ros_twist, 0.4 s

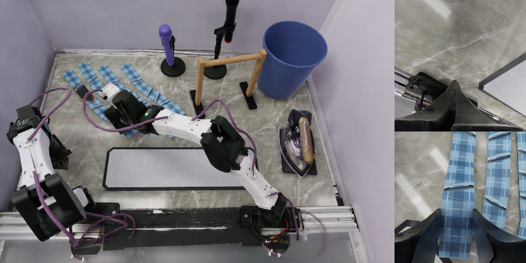R 325 239 79, 47 65 -60, 81 -59 0, 45. L 134 388 92, 11 11 -99, 69 -72 0, 0. Camera -217 -6 980, 49 -4 -87, 1 -100 6

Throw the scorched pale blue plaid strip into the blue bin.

right_twist: {linear: {x: -0.002, y: -0.003, z: 0.063}, angular: {x: 0.10, y: -0.07, z: 0.02}}
right_gripper: {position: 0.028}
left_twist: {linear: {x: 0.000, y: 0.000, z: 0.000}, angular: {x: 0.00, y: 0.00, z: 0.00}}
left_gripper: {position: 0.000}
